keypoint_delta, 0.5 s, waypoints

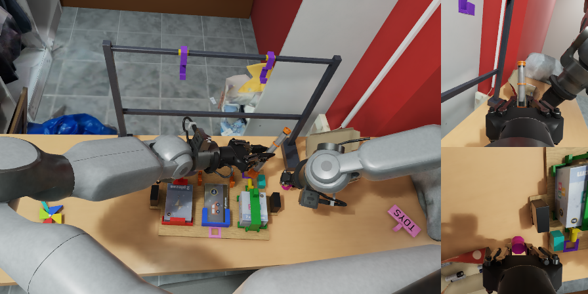R 326 857 456, 6 93 37, -99 0 16, 29. L 232 709 469, 91 26 33, 38 -21 -90, 21. Camera 873, 11 83 55, 99 -14 0

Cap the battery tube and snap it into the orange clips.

R501481499489501503512501499 L500500500495502511505497488
